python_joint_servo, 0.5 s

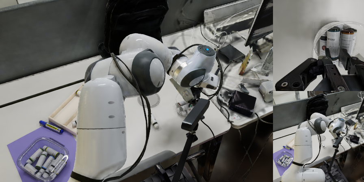R joints -25 54 -35 -94 46 135 7, 394 -564 65, 7 -1 -100, 100 -1 7, 21. Camera -171 6 1002, 59 -30 -75, -44 -90 0
arm.servo_j([-0.441, 0.944, -0.609, -1.639, 0.802, 2.355, 0.129])
arm.gripper.move(0.021)

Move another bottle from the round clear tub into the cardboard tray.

arm.servo_j([-0.458, 0.958, -0.588, -1.637, 0.818, 2.372, 0.104])
